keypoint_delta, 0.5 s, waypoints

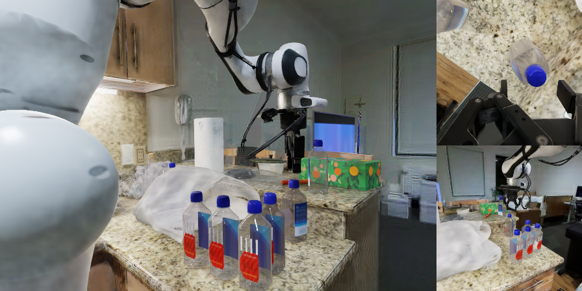R 221 105 700, 1 100 2, 8 -2 100, 61. Camera 209, 0 5 100, 100 2 0

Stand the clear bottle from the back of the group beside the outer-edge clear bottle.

R508507515492499493499502501
